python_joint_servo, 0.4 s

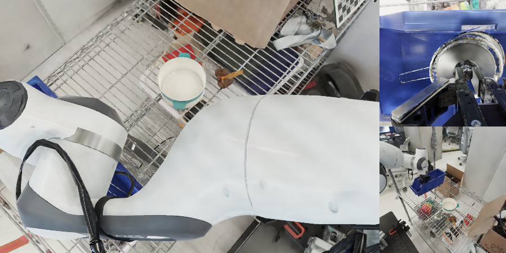R joints 27 67 5 -55 -3 121 118, 681 385 68, -1 2 -100, 100 3 -1, 16. Camera 417 325 748, 25 -24 -94, -70 -71 0
arm.servo_j([0.464, 1.167, 0.083, -0.964, -0.059, 2.117, 2.067])
arm.gripper.move(0.016)

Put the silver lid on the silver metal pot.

arm.servo_j([0.486, 1.243, 0.060, -0.871, -0.080, 2.125, 2.096])
arm.gripper.move(0.000)
